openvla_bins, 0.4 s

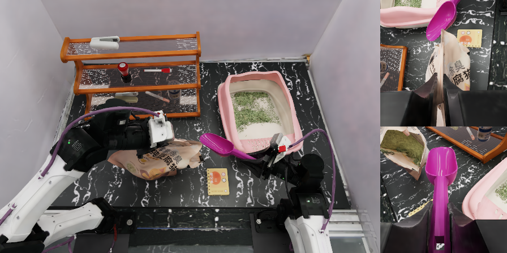R 180 101 826, -84 -41 35, 54 -66 52, 21. L -68 43 717, 82 3 57, 16 95 -27, 6. Camera 934, -1 -51 -86

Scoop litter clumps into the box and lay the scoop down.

128 128 127 128 127 127 0 128 128 128 128 128 128 0
